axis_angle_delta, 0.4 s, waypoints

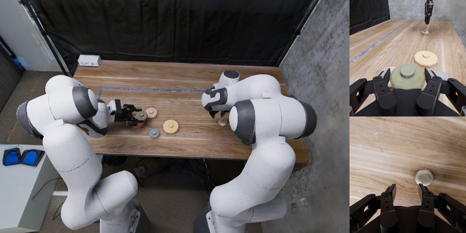R 517 -241 100, -1 -1 -100, 22 -98 1, 43. L 508 197 88, 27 -88 -39, -96 -29 -1, 64. Camera -157 15 1114, 54 -1 -84, 2 -100 2

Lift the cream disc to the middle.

right position: 0.8 -3.4 -2.0; rotation: 0.58 -0.57 -0.58 1.2; gripper: 4.3
left position: 0.2 2.7 -2.1; rotation: -0.82 0.00 0.58 1.7; gripper: 2.4
